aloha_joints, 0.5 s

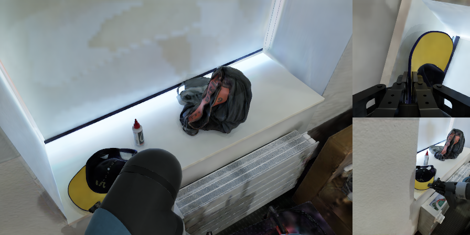R joints -133 -38 124 -233 -124 -87, 407 425 41, 88 12 -45, 39 35 85, 5. Camera -83 330 933, 64 -24 -73, -37 -93 -1
[-2.327, -0.659, 2.159, -4.070, -2.165, -1.517, 0.06]

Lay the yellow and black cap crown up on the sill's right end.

[-2.325, -0.707, 2.211, -4.131, -2.175, -1.607, 0.00]
